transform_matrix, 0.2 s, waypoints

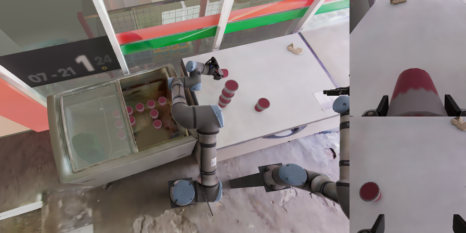R 378 -554 971, 50 3 -86, 4 -100 -2, 87. L 784 -117 671, 13 -81 -56, -99 -15 -1, 76. Camera 3 350 1839, 38 -6 -92, -15 -99 0
right matrix: 0.862 0.039 0.505 0.378 0.025 -0.999 0.035 -0.554 0.506 -0.017 -0.863 0.971; gripper: 0.087
left matrix: 0.073 -0.988 0.133 0.784 -0.560 -0.151 -0.815 -0.117 0.825 -0.015 -0.565 0.671; gripper: 0.076

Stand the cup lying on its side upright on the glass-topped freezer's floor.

left matrix: 0.041 -0.989 0.140 0.778 -0.711 -0.128 -0.692 0.000 0.702 -0.071 -0.708 0.695; gripper: 0.036
